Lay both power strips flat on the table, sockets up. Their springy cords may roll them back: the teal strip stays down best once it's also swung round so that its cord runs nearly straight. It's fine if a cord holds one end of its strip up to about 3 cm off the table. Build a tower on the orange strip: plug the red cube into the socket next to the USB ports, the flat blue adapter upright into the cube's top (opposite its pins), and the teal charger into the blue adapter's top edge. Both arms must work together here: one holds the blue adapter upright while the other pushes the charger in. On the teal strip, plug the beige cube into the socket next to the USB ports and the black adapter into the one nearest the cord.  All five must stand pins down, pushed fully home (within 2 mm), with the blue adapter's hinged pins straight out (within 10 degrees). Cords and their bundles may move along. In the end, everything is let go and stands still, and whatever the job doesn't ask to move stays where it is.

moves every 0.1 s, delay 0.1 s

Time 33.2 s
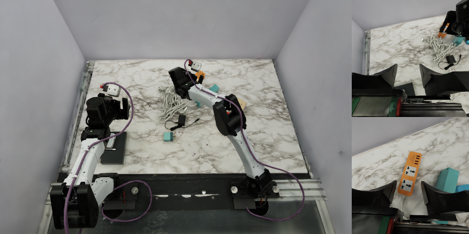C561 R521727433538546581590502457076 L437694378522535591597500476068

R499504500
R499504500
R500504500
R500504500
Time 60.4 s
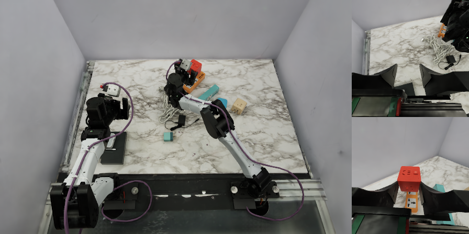C561 R520706439560494580580501440060 L437694378522535591597500476068

R502497500
R502497500
R502497500
R502497500
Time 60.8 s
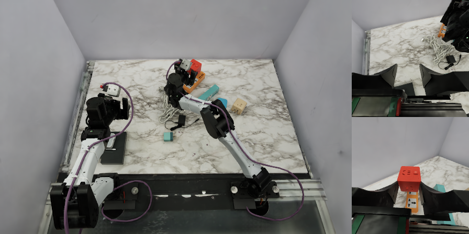C561 R520706439560494580580502440060 L437694378522535591597500476068

R502497500
R501497500
R500497499
R500497499
R500497499
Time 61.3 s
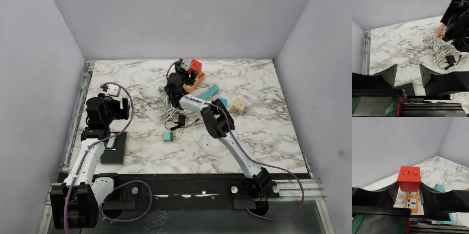C561 R521706439560494580580501440060 L437694378522535591597500476068

R500497499
hold
hold
R500503499
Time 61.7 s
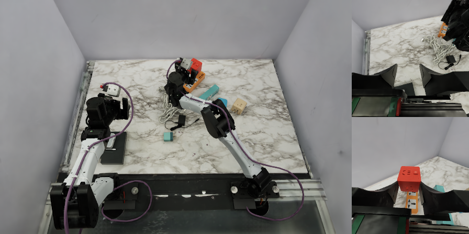C561 R521705439560494580580502440060 L437694378522535591597500476068

R500503499
R500503499
R500504500
R500505500
R501506500
R502507500
R502508500498501500490
R503510500
R503510500
R504510500
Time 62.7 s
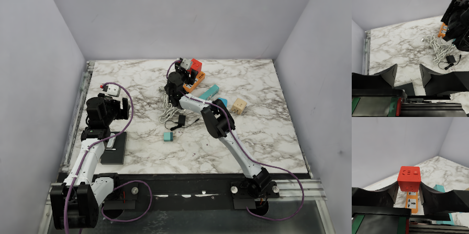C561 R521706439560495580580502440060 L437694378522535591597500476068

R505510500498502500490
R505510500497502500490
R505510500497502500490
R506509500498502500490
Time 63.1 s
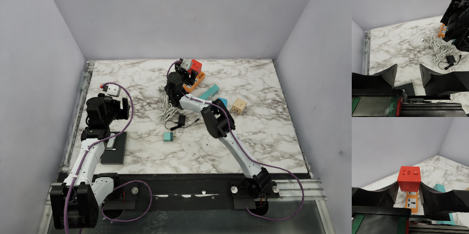C561 R521707439560496580580501440060 L437694378522535591597500476068

R505506500
R505505499
R505504499
R505504499
R504504499
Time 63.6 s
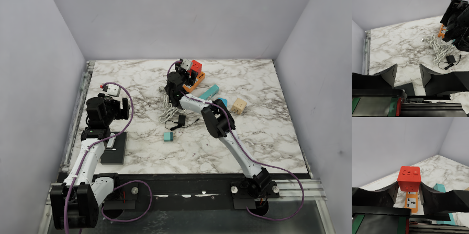C561 R521708439560496580580500440060 L437694378522535591597500476068

R504503499
R503502500
R502502499
hold
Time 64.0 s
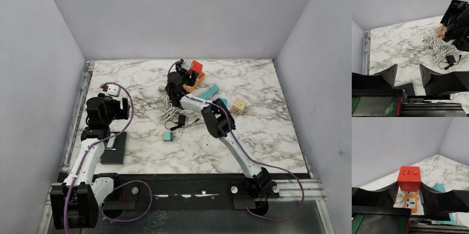C561 R522709439561497579579501439060 L437694378522535591597500476068

hold
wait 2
R500502500
R500503500
R500503500
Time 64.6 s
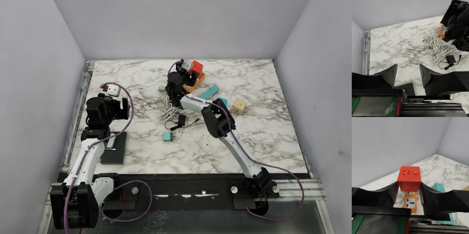C561 R522709439562497579579500438060 L437694378522535591597500476068

hold
hold
hold
hold
R499500501
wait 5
R498500502
R498500502
R498500502
R498500501
R499503501
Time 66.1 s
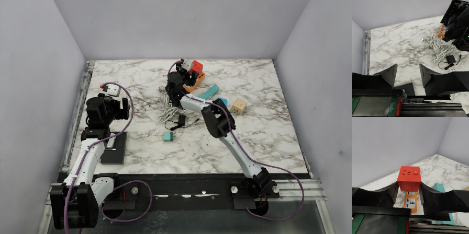C561 R522708439562497579579502438060 L437694378522535591597500476068

R499505500
R499505500
R499505500
R500505500
R500506500
R500506500
R500505500
R500503500
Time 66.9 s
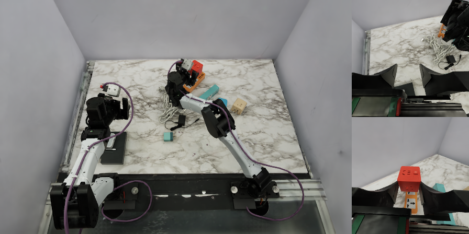C561 R522709440562497579579501438060 L437694378522535591597500476068

hold
hold
hold
R500500499
R501501499
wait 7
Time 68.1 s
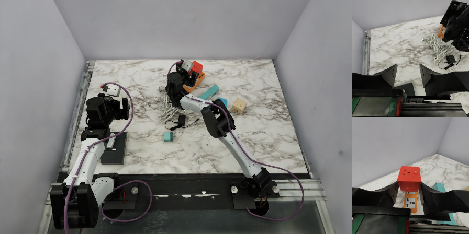C561 R522710439562497579579500438060 L437694378522535591597500476068

R500497499
R500496500
R500495500
R500494500
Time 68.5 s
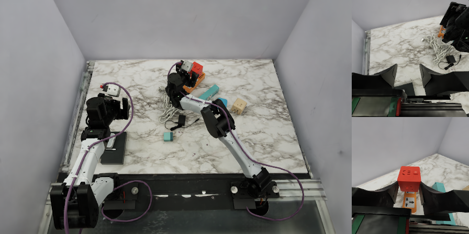C561 R522711439562497579579499438060 L437694378522535591597500476068

R500494500
R500494500
R500494501
R499493501
R499493501
R499493501
R499493501
R499493501
R499493501
R499494501
R499493501
R499494501
R499494501
R500495501
R500498500
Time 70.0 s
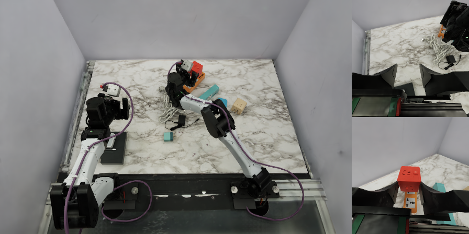C561 R522709439561497579579501439060 L437694378522535591597500476068

hold
hold
R501499500
R501498499
R501498499
R501498499
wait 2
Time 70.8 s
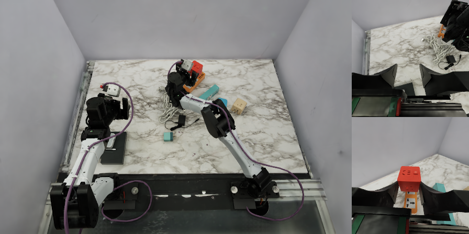C561 R522709439561497579579501439060 L437694378522535591597500476068

hold
R501502499
R501503499
R501505499
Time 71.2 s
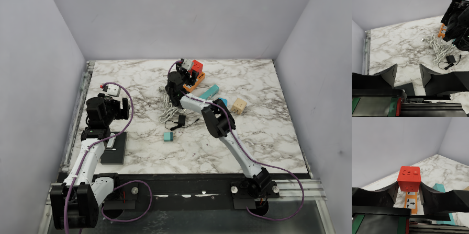C561 R522708439561496579579502439060 L437694378522535591597500476068

R501505499
R501505499
R500503500
hold
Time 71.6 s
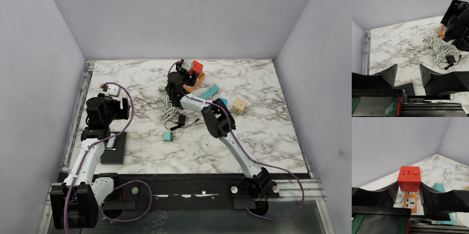C561 R522709439561497579579501439060 L437694378522535591597500476068

hold
hold
hold
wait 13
R500502500
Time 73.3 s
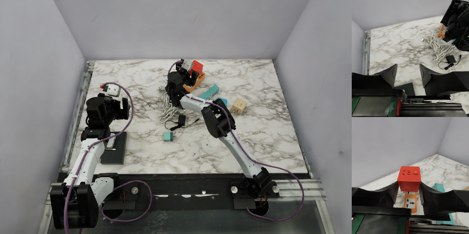C561 R522708439561497579579501439060 L437694378522535591597500476068

R500503500
R500502501
hold
R500502501
R500503500
R500504500
R500504500
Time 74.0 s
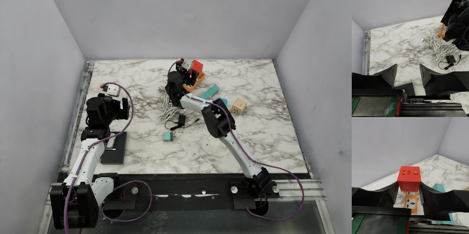C561 R522708439561497579579501439060 L437694378522535591597500476068

R500504500
R500504500
R500504500
R500504500
R500504500
R500504500
R500504500
R500503500
R500503500
R500503500
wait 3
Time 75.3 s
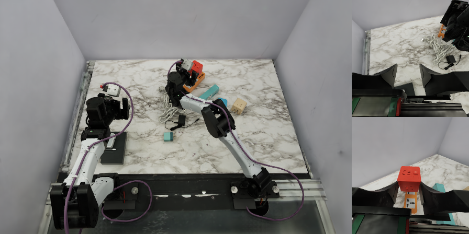C561 R522709439561497579579501439060 L437694378522535591597500476068

hold
hold
R501500500
R501501499
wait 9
R501498500
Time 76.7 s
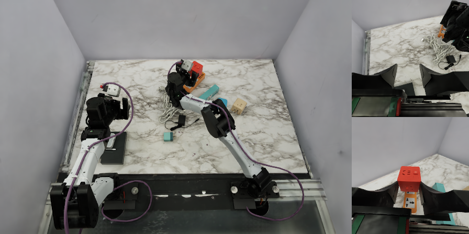C561 R522710439561497579579500439060 L437694378522535591597500476068

R501497500
R500497500
R500497500
R500496500
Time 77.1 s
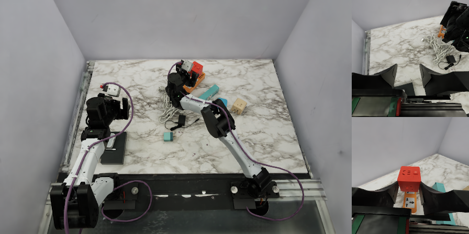C561 R522710439562497579579500438060 L437694378522535591597500476068

R500496500
R500496501
R500496501
R500496501
R500496501
R500496501
R500496501
R499496501
R499496501
R499496501
R499497501
R499496501
R499497501
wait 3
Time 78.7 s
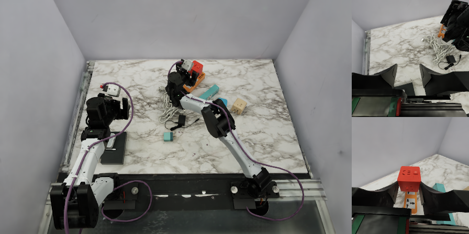C561 R522709440562497579579501438060 L437694378522535591597500476068

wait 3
R500500499
R499500499
R499500498
R498500498
R499500498
R499500498
R499500498
R499500498
R499500498
R499500498
R499500498
R499500498
R499500498
R499500498
R499500498
hold
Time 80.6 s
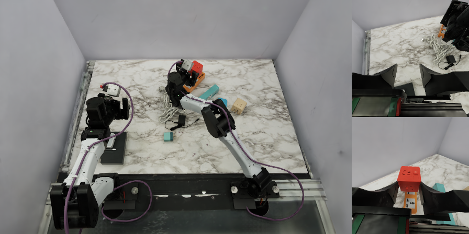C561 R522709439561497579579501438060 L437694378522535591597500476068

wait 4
R500498499
R500498499
R500498499
R501498500
R501498500
R501498500
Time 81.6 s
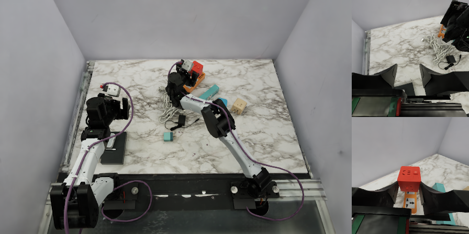C561 R522709439562497579579501438060 L437694378522535591597500476068

hold
hold
hold
hold
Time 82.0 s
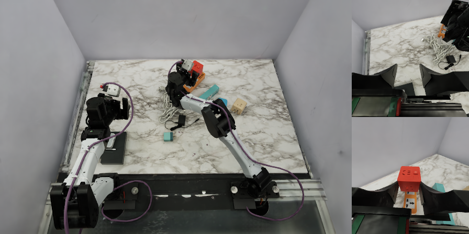C561 R523709439562497579579501438060 L437694378522535591597500476068

hold
R499503500
R499505500
R499509500
R499512500
R499512500
R499516500
R499519500
R499521500
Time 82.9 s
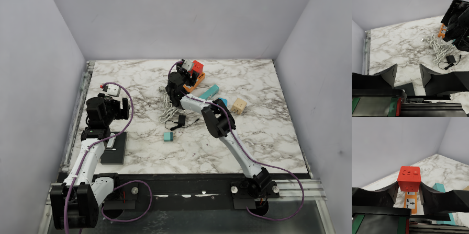C561 R523708439562496578578503438060 L437694378522535591597500476068

R499524500
R499526500497499498490
R499527500497499498490
R499527500497499497490
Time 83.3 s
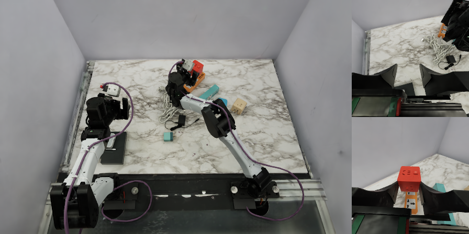C561 R523709439562496578578504438060 L437694378522535591597500476068

R499524500497499498490
R498523501498499498490
R499523501497499498490
R498522501497499498490
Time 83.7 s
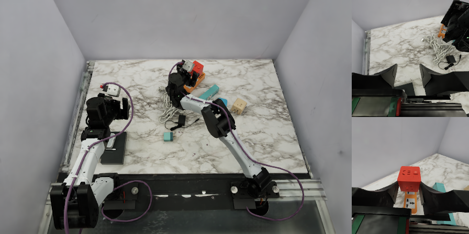C561 R523709439562496578578504438060 L437694378522535591597500476068

R498522501497499498490
R498522501497499498490
R499518501497499498490
R499510501
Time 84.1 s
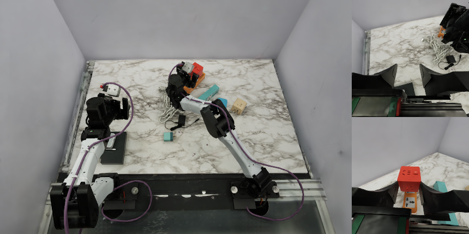C561 R523714439562497578578501438060 L437694378522535591597500476068

hold
R499496501
R499496501
R499496500
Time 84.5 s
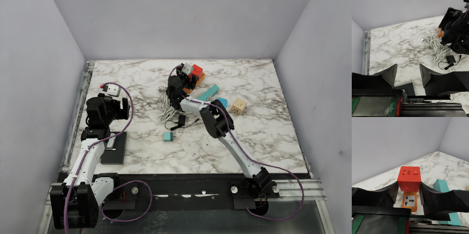C561 R523716439562498579579500438060 L437694378522535591597500476068

R500495500
R500495500
R500495500
R500495500
R500495500
R500495500
R500496500
R500498500
R499499501
hold
R499502501
R499504501
R499506501
R499509501
R499511501
R499513501
R499513501
R499513501
R499513501
R499513501
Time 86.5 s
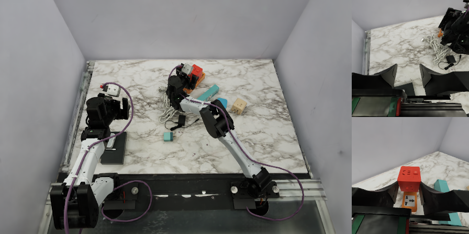C561 R522716439561498579579500439060 L437694378522535591597500476068

R499511501
R500505501
hold
R500494500
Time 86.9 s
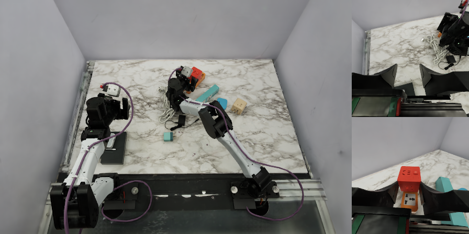C561 R522720439561498579579500439060 L437694378522535591597500476068

R500496500
R501497500
R501497500
R501498500
R500498500
R501498500
R501498500
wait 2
R500501499500501500490
R501503499
R501507499499502499490
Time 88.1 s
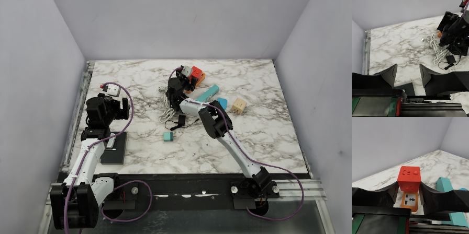C561 R522719439561497579579501439060 L437694378522535591597500476068

R502512498497502498490
R502517498496503497490
R502522497495503496490
R502524497494502495490
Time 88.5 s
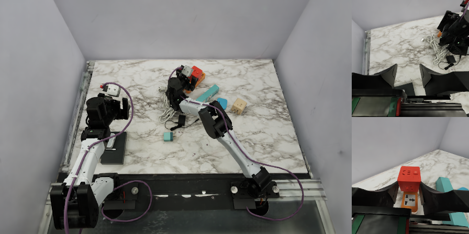C561 R522719440563497578578503437060 L437694378522535591597500476068

R502524496494502495490
R503525495493502494490
R504531494491502493490
R505536493490501492490
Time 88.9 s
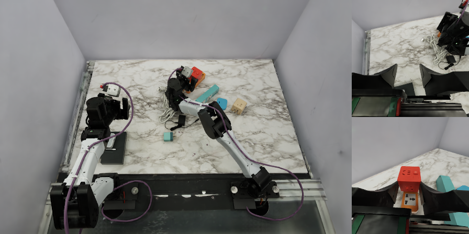C561 R522720439564497577577503436060 L437694378522535591597500476068

R506542492488501490490
R505541492488501490490
R505541492488501490490
R503528495491500492490
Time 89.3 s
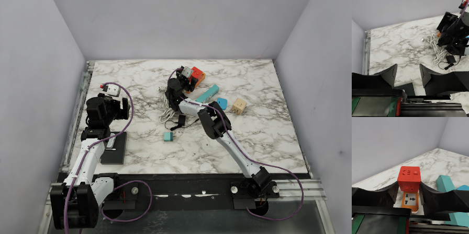C561 R522721439564497577577504436060 L437694378522535591597500476068

R501516498494500495490
R501516498494500495490
R501517497493500494490
R501518497493500494490
R501518497493500494490
R502518497493500494490
R502517497493500494490
R502517497493500494490
R502517497494500494490
R502517497494500495490
R502516497494500495490
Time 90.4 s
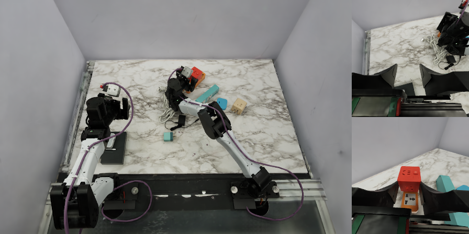C561 R522721439564497577577502436060 L437694378522535591597500476068

R501516498495500496490
R501515498496500497490
R501514498496500497490
R502514498496500497490
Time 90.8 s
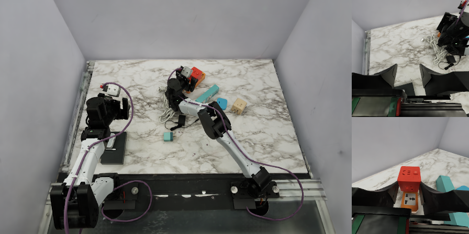C561 R522721439564497577577501436060 L437694378522535591597500476068

R501513498496500497490
R502509498
R502509498
R501509498
R502509498
R501509498
R502509498
R502509498
R501509498
R502509498
R502509498
R501505499499500499490
R500501500
R500501500499500500529
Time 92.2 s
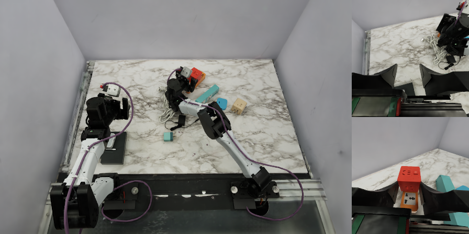C561 R522722439563498577577500437060 L437694378522535591597500476068

R500501500499500500529
R500501500499500500527
R499489501504500504500
R497482502507500506500
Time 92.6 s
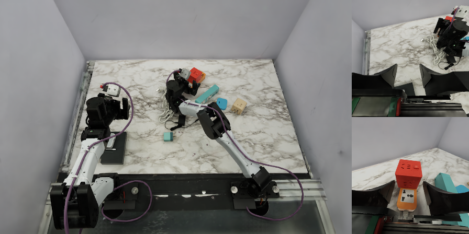C561 R523727439563500577577490437087 L437694378522535591597500476068

R498482502507500506500
R498483502506500505500
R495484495506501505500
R493484487506503505500
R488484482505503505500
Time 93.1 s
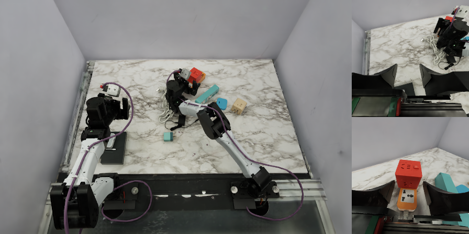C561 R523727438564499577576493436087 L437694378522535591597500476068

R483484479504501504500
R480484481503499502500
R479483483503498502500
R480482486502498501500
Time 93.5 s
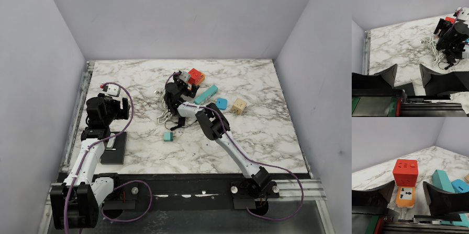C561 R520726434566499575575496434087 L437694378522535591597500476068

R484482489
R487482491501498501500
R487481491502498501500
R487480491502497501500
